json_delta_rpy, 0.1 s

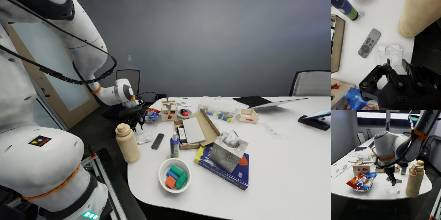R 353 193 87, -4 -31 -95, -86 50 -13, 42. Camera 132 -327 570, 58 62 -53, 71 -70 -4

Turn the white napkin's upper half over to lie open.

{"arm": {"position": {"x": -1.0, "y": -0.3, "z": -7.3}}}
